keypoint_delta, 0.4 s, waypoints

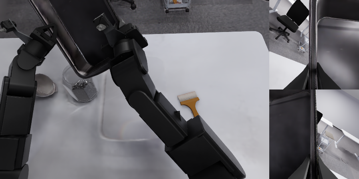R -51 375 395, -17 11 98, 87 -46 20, 12. L -282 447 465, 28 7 96, 68 -72 -15, 12. Camera 720, -3 89 46, 100 3 0

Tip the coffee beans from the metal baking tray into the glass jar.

R535492471523520501504536495 L535477486507545492522526487
